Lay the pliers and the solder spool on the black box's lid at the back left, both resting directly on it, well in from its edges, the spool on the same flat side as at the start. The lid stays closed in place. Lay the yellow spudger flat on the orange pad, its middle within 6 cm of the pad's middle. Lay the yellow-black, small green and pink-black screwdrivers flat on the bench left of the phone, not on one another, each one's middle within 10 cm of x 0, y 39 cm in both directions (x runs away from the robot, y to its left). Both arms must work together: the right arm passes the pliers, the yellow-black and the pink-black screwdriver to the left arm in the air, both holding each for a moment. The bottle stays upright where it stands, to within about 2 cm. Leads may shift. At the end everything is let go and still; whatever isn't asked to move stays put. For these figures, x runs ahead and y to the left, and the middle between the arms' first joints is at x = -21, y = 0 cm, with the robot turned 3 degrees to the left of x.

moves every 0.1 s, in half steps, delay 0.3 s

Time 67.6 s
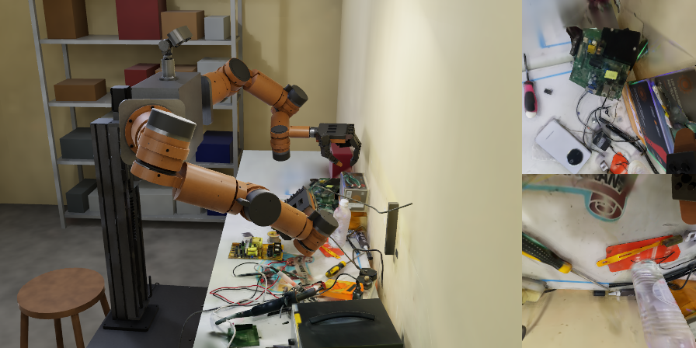C520 R539720697546584527460547421026e492652604 L585675757514598487592492538042e523641846

hold
hold
hold
hold
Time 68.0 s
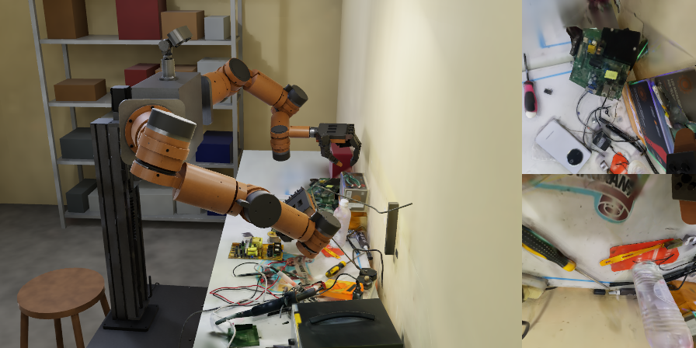C520 R538719694546584530463548420026e492652602 L585675757514598487592492538042e523641846

R495504490498498504500e510490499
R480516462493492513500e517486486
R464526423488484521500e521486468
R451528392485480530500e524488454
R439528371479476534500e525486445
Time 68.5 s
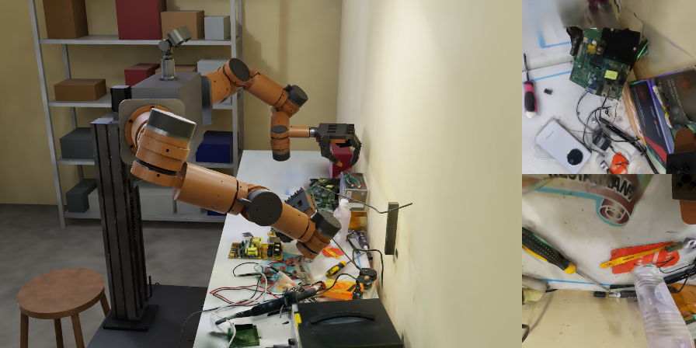C520 R536720692542586529464546419026e493652601 L585675757514598487592492538042e523641846

R433516366480476538500e523484446
R436506374481480536500e519484450
R446500395485484528500e516484458
R468494437492492519500e509490473
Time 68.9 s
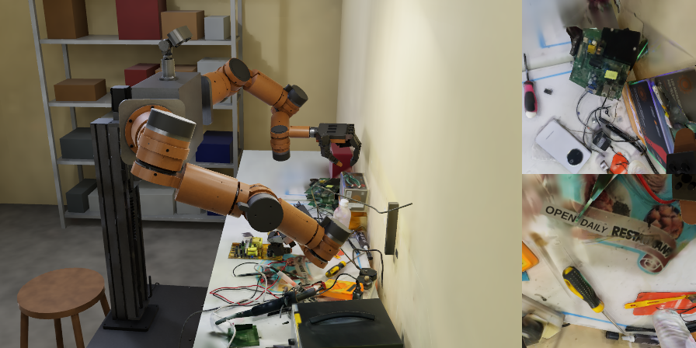C520 R524726668515596522470526408026e498649592 L585675757514598487592492538042e523641846

R490496477497498506500e503498490
R499500494
hold
hold
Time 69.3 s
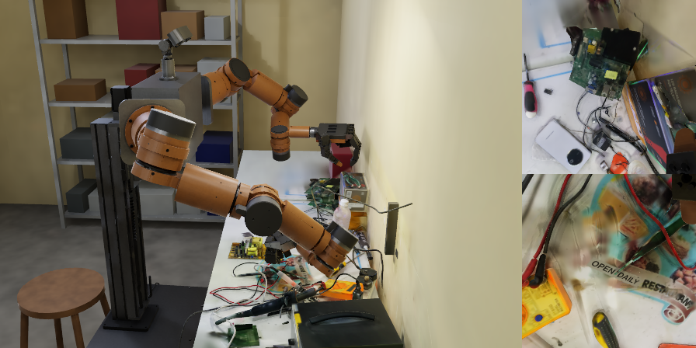C520 R514726650496599513475512404026e501646584 L585675757514598487592492538042e523641846

hold
hold
R500500500500500500513e494508499
R500500500500500500513e494508499
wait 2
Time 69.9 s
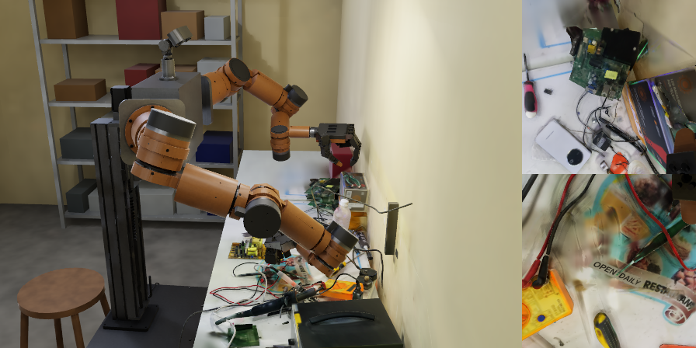C520 R514726649496599513476512404031e501646584 L585675757514598487592492538042e523641846

hold
hold
hold
hold
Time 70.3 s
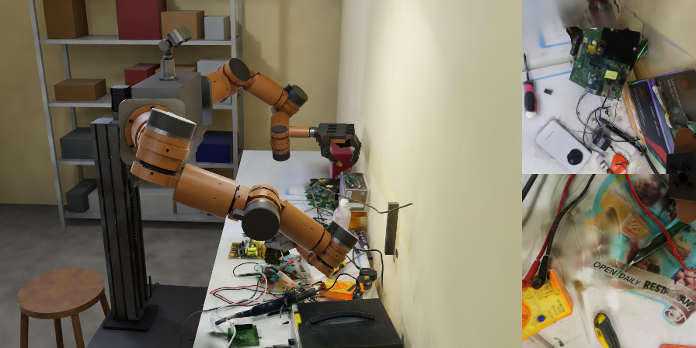C520 R514726650496599513475512404039e500646583 L585675757514598487592492538042e523641846

hold
hold
hold
Re494510501 L504504496502498498500e499506490
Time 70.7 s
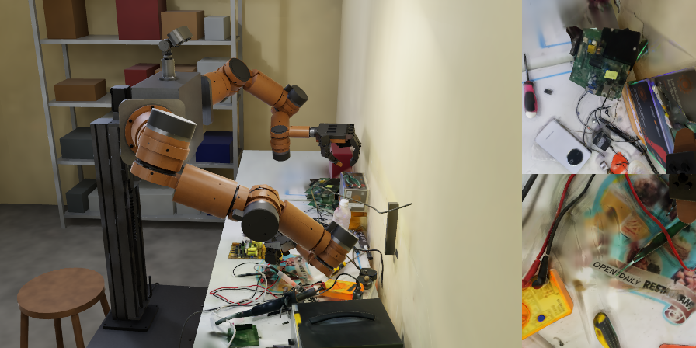C520 R514726650496599513475512404039e500647583 L585675757514598487592492538042e523641846

Re494510501 L509512487505498491500e496518474
L512522475509498485500e492528459
L511532465514496481500e488536443
L506532455518498478500e483540431
L499530450518500478500e479536432
L491526453516500480500e480530438
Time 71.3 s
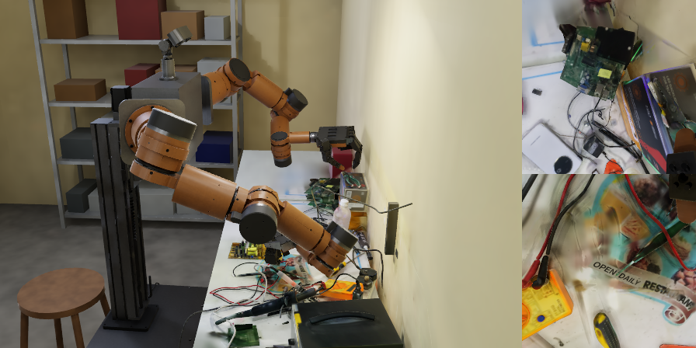C520 R514726650496599513475512404039e500647582 L588678754523597493590482540042e522645840

L488518459513502485500e481524450
L491510473507502491500e487514469
L495504490e495506486
hold
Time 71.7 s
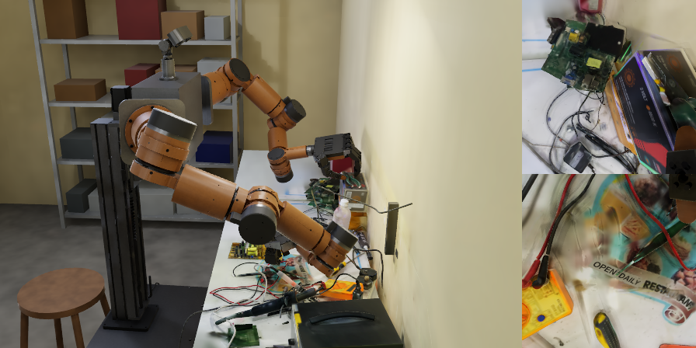C520 R514726650496599513475512404039e500647582 L587684744538592505585463536042e518652827

hold
hold
hold
Re492510501 L512502499e502498496
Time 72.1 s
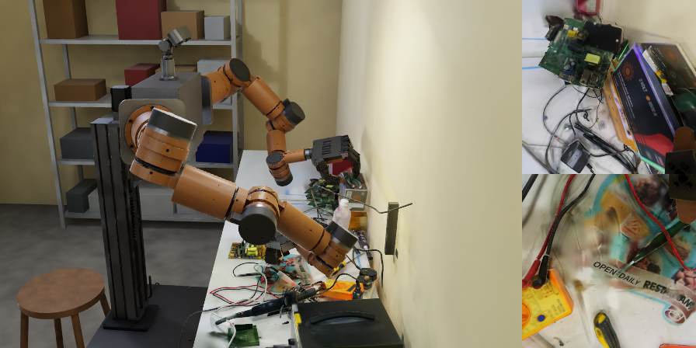C520 R514726650496599513475512404039e499647582 L586684742540591507585460535042e517653824

Re492510501 L534500497e507492493
L538498496e507490493
L520498498e504496496
L504498500
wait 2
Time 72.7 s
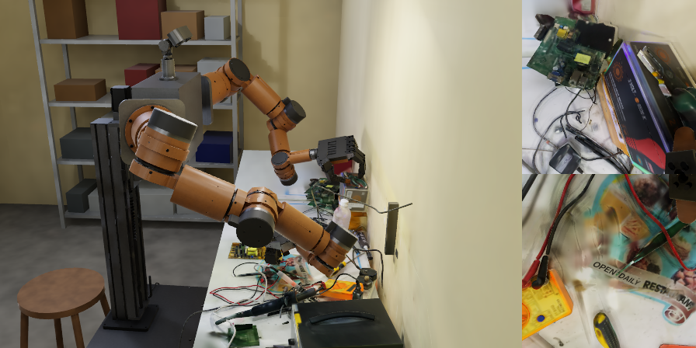C520 R514726650496599513475512404039e499648582 L592685741540591507585460535042e518652823

hold
hold
Re492512503 L485494487497504492500e498502496
Re492512503 L446476457490518477500e495504488
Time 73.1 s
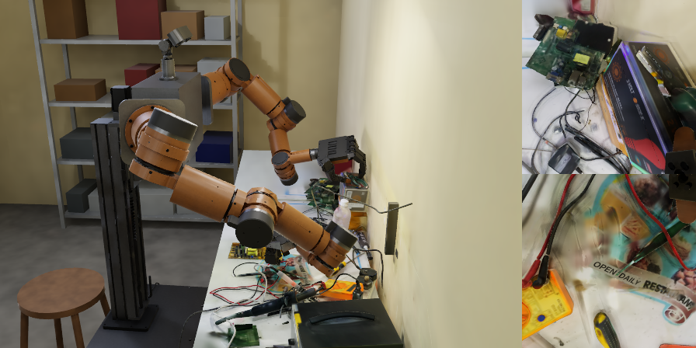C520 R514726649496599513475512404039e498648582 L592684741540591507585460535042e518652823

L409464432483530468500e494504482
L418470444486526475500e496502484
L461488476495512490500e499500492
L493498495
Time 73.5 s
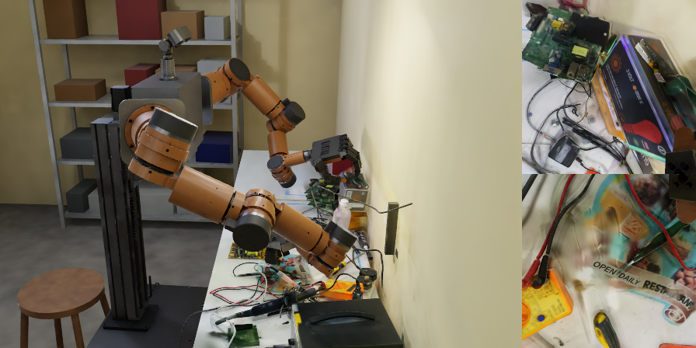C520 R514726650496599514475512404039e498649582 L584681735551586497582452530042e517652822

hold
hold
hold
hold
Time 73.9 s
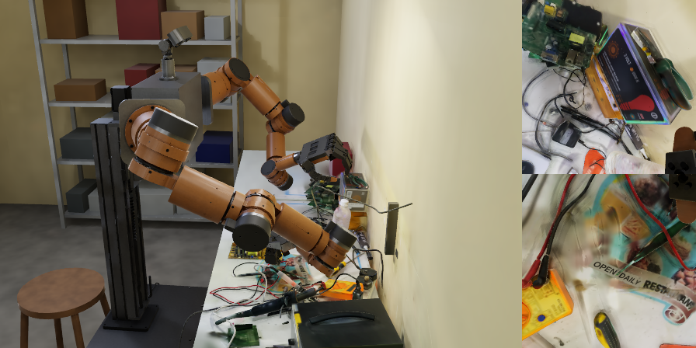C520 R514726649496599513475512404039e497649582 L577678730557582489581447525042e517653820

Re492510503 L433566468502518516500e486516501
Re492510503 L265696414501558556500e454548504
L311652438502544544500e464536505
L255648461503546554500e456540506
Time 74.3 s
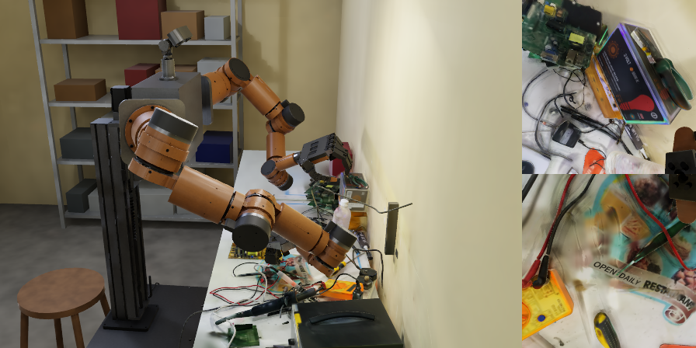C520 R514726649496599513476512404039e497650582 L574681728554583488583449523042e516654820

L308608470500536544500e468528505
L347572493501526532500e474522504
L407540495500516520500e484512504
L472512501501504506500
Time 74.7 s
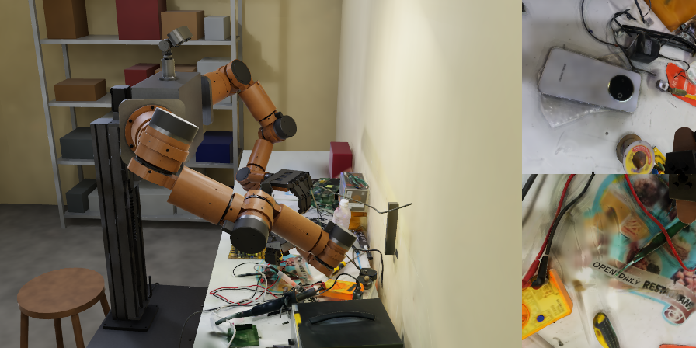C520 R514726650496599513475512404039e496650582 L527714715513596476598485490042e508661821

hold
hold
hold
R500500500500500500514 L500500500500500500540
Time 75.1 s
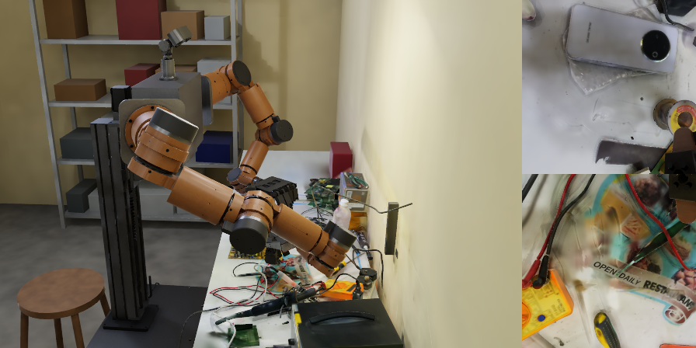C520 R514726649496599513475512404039e496651582 L512721714499597475598496481042e505664821

R500500500500500500514 L500500500500500500540
R500500500500500500505e492510505 L500500500500500500515
Re492510505
hold
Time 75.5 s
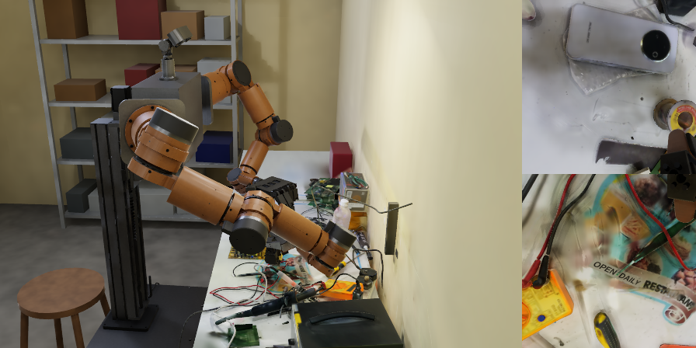C520 R514726649496599513475512404052e496651582 L512721715499597475598496481075e505664821

hold
hold
hold
hold
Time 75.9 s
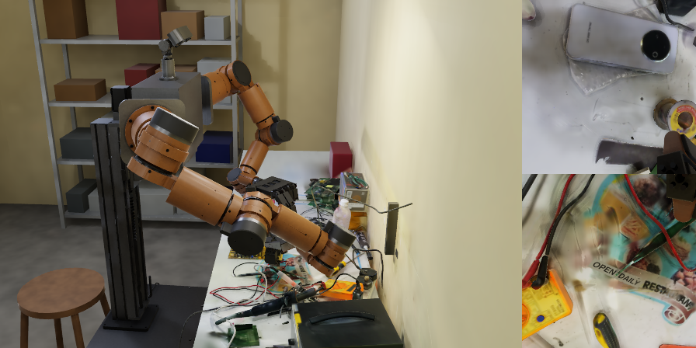C520 R514726650496599513476512404054e495652582 L512721715499597475598496481084e505664821

hold
hold
L498512498500502502500e501498494
L491538495501504508500e504496480
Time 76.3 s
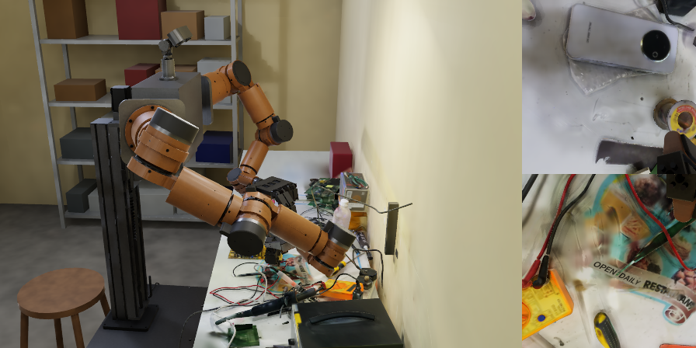C520 R514726649496599513475512404054e495652582 L512721715499597475598496481084e505664821

L493558489501506510500e505494465
L501560486501506508500e504492457
L511546485499506506500e504490461
L511524489e503492474
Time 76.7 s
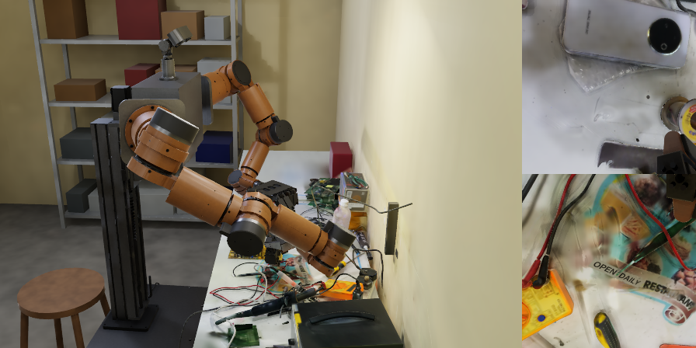C520 R514726649496599513475512404054e495652582 L511727714494597475598500479084e506663818

L508506495e501496490
hold
hold
hold
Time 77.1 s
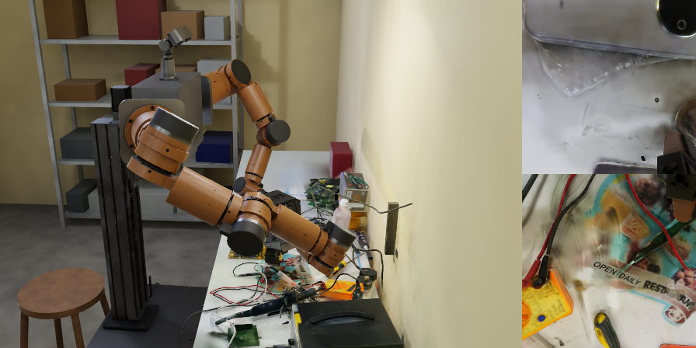C520 R514726649496599513475512404054e495652582 L512735712490596475597504476084e506662812

hold
L500500500500500500460
L500500500500500500460
L500500500500500500484
L500500500500500500486
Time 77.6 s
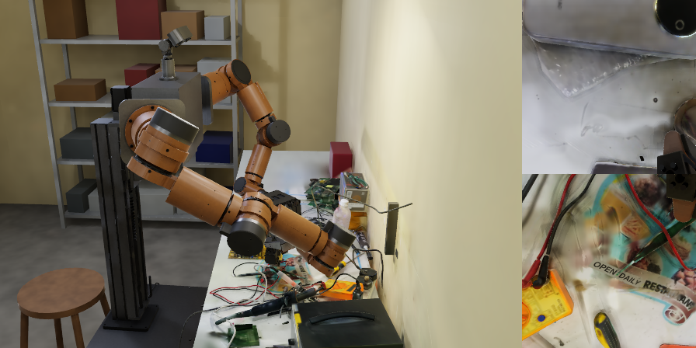C520 R514726649496599513475512404054e495652582 L513735711490596475597504476065e506662812

hold
hold
hold
hold
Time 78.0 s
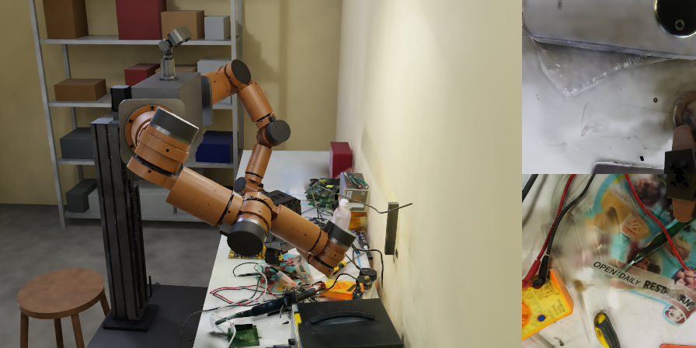C520 R514726649496599513475512404054e495652582 L513735711490596475597504476029e506662812

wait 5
L512490499498496498500e498502500
L550462497493482489500e496502498
L597426501490466479500e492504497
L630398518489452471500e491504495
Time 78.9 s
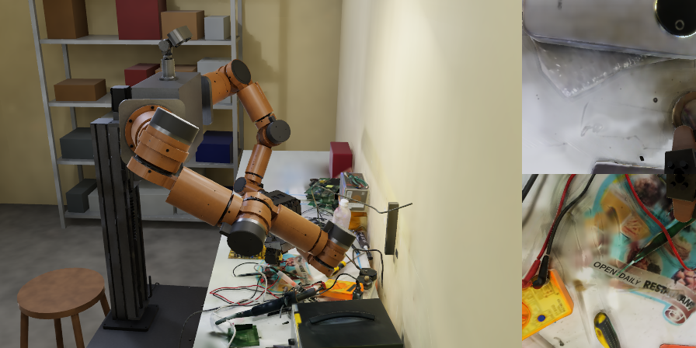C520 R514726649496599513475512404054e495652582 L513734711490596474597504476030e506662812

L655378549489438467500e489504493
L657372587491426469500e489506491
L645378625496418474500e489504491
L617394647498418480500e491504491
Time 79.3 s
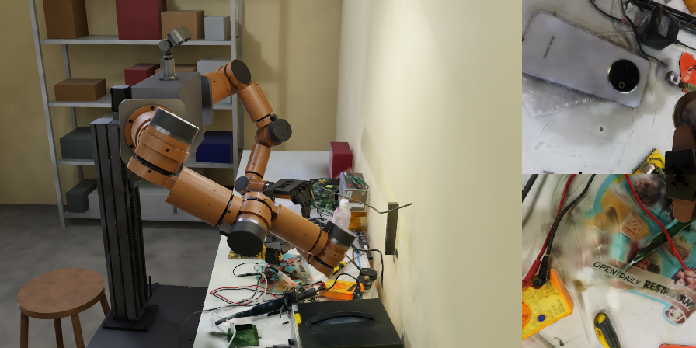C520 R514726649496599513475512404054e495652582 L537716715517594469599484507030e505662811

L581414655501422486500e491504491
L548436644501432494500e493502491
L523458614500448498500e497500494
L509478567500468498500e497500494
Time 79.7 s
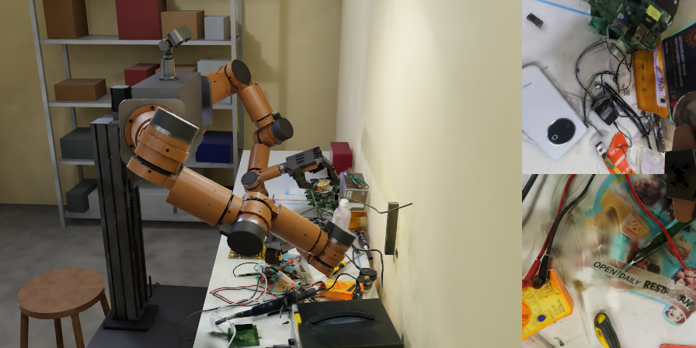C520 R514726649496599513475512404054e495652582 L565691743548587489572467561030e502663809

L502494524500488500500e498500496
hold
hold
hold
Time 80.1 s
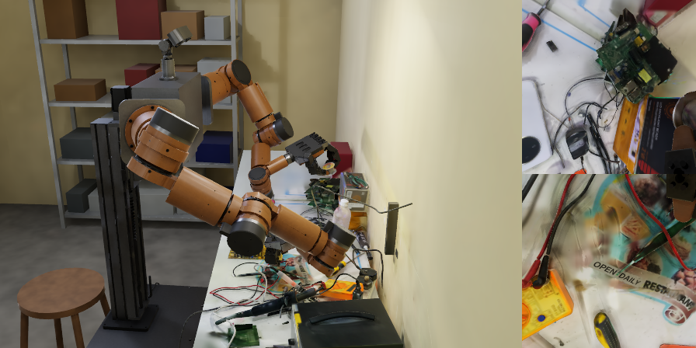C520 R514726649496599513475512404054e495652582 L570684763551586506548466581030e502663807

hold
L508496497498498498500e502498496
L530488495492494497500e502492480
L558478492486486497500e504484461
L576472495482480498500e505474443
L582472500478476500500e505466431
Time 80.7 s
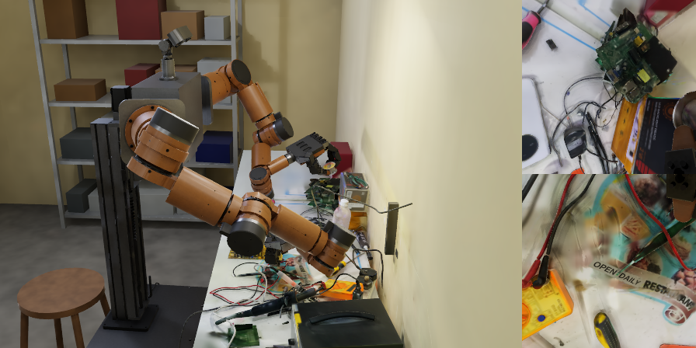C520 R514726649496599513475512404054e495652582 L571683763552586505547467582030e502663805

L579480506474474504500e503458425
L569494509473474509500e501452424
L553508509473474513500e499448424
L533520507473478515500e495448432
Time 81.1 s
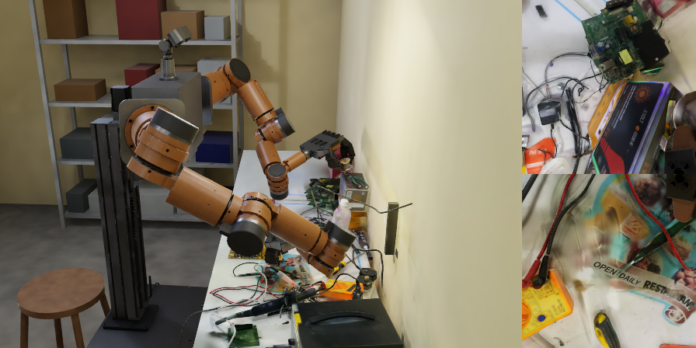C520 R514726649496599513475512404054e495652582 L588678763551586500533480592030e503657794

L514528503475484514500e497454448
L504526498481488512500e496464460
L500514496491494507500e495476472
L498506498e497490490
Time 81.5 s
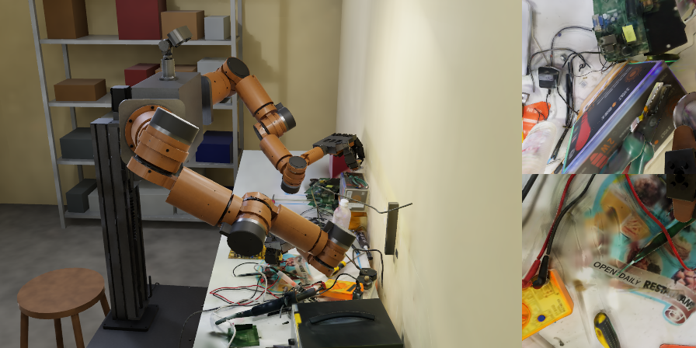C520 R514726649496599513475512404054e495652582 L597681765544589491517502598030e502647780

hold
hold
hold
hold
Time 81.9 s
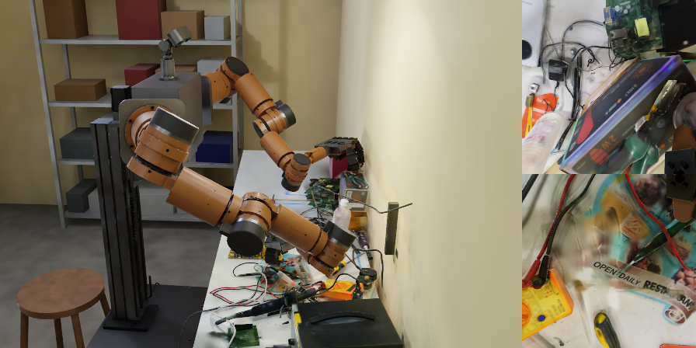C520 R514726649496599513475512404054e495652582 L598684764540591487513508599030e502643776

L500500500500500500533
L500500500500500500533
L500500500500500500511
hold
hold
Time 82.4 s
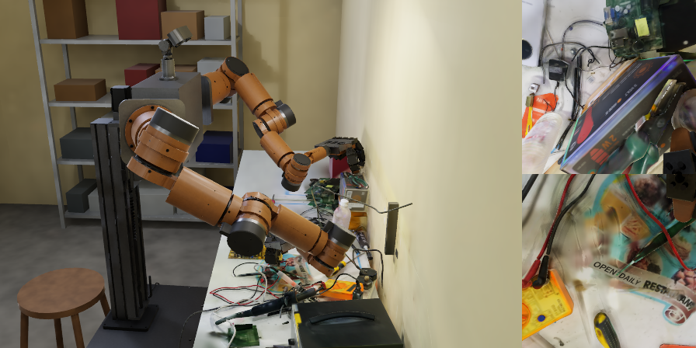C520 R514726649496599513475512404054e495652582 L598684764540591487513508599057e502643776

hold
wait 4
L492474485507502491500e493496491
L476426456520510478500e482494484
L467420451520510478500e485496489
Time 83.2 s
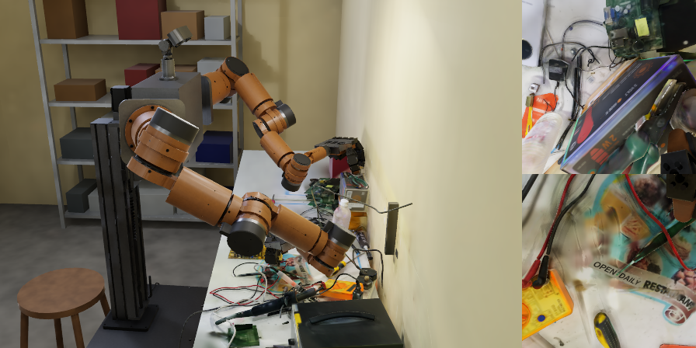C520 R514726649496599513475512404054e495652582 L598684764540591487513508599062e502643775

L485456471509506489500e491498495
L495494494
hold
hold
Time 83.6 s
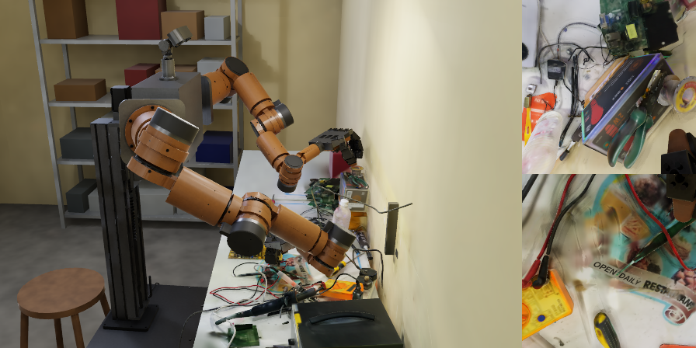C520 R514726649496599513475512404054e495652582 L593671757551586494519496598062e499642773

hold
L500504502e500502502
L503510510496498504500e505508510
L506518518491496511500e514514523
L506522524489496515500e519520532
